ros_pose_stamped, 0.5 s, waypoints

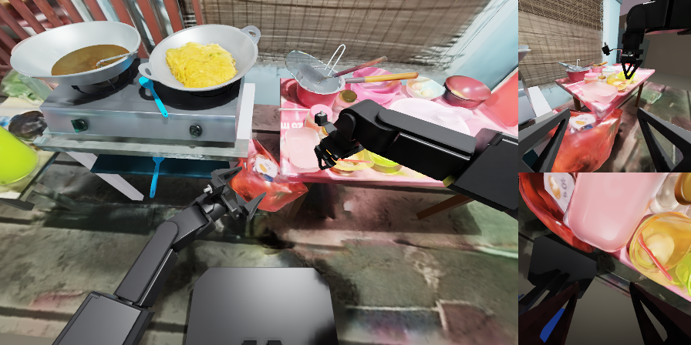R 536 -190 22, 1 0 -100, 51 -86 0, 74. L 464 45 22, 65 -76 0, -76 -65 1, 100. Base. Camera 218 27 491, 51 -1 -86, 0 -100 1
right_pose: {position: {x: 0.5364, y: -0.1901, z: 0.0219}, orientation: {x: 0.965, y: 0.263, z: 0.003, w: 0.001}}
right_gripper: {position: 0.0735}
left_pose: {position: {x: 0.4637, y: 0.0452, z: 0.0221}, orientation: {x: 0.642, y: -0.294, z: 0.640, w: 0.302}}
left_gripper: {position: 0.0996}
base: {forward: 0.0000, left: 0.0000, turn_left: 0.000}

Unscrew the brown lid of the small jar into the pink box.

right_pose: {position: {x: 0.5363, y: -0.1901, z: 0.0219}, orientation: {x: 0.965, y: 0.263, z: 0.003, w: 0.001}}
right_gripper: {position: 0.0743}
left_pose: {position: {x: 0.4639, y: 0.0454, z: 0.0223}, orientation: {x: 0.642, y: -0.294, z: 0.640, w: 0.302}}
left_gripper: {position: 0.0993}
base: {forward: 0.0249, left: -0.0052, turn_left: 0.000}
